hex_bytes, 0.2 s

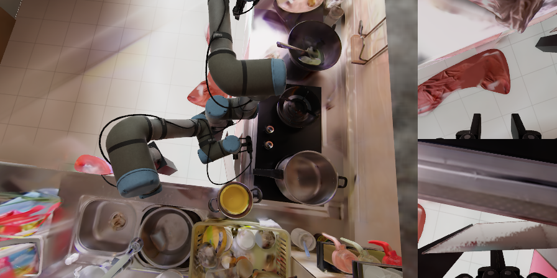R 148 1181 198, 18 98 8, 11 6 -99, 0. L 151 907 836, 0 100 0, -46 0 -89, 35. Camera 1849, 0 98 21, 100 0 0

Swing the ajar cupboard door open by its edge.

8237C89D58618BC7AEFF780080080080080080098B
